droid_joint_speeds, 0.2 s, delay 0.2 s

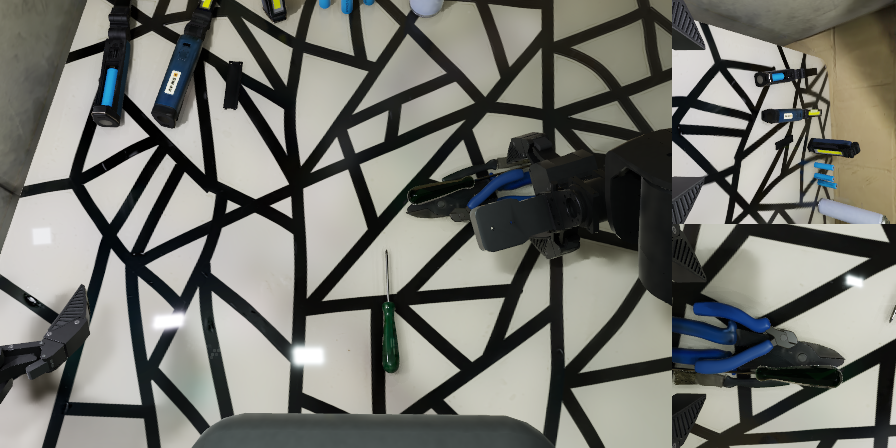R joints -105 -64 135 -135 -16 50 32, 385 -245 59, 24 3 -97, 93 28 24, 99. L joints 62 9 49 -155 30 36 -31, 270 338 171, 80 -22 -56, -27 -96 -1, 108. Camera 145 2 846, 25 1 -97, 0 -100 -1

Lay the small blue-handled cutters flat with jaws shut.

[0.26, 0.11, 0.02, 0.32, 0.06, -0.16, -0.26, 0.08, 0.00, 0.00, 0.00, 0.00, 0.00, 0.00, 0.00, 0.00]
